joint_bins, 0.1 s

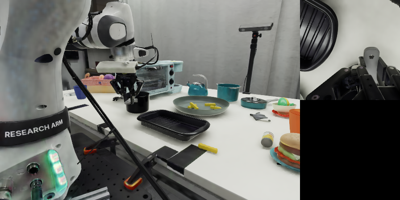R joints 35 -3 -7 -166 14 175 -16, 353 175 76, 16 12 -98, -51 86 2, 24. Camera -61 -379 253, 67 70 -25, 72 -70 -3

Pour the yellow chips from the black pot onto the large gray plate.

129 128 128 128 130 128 127 0
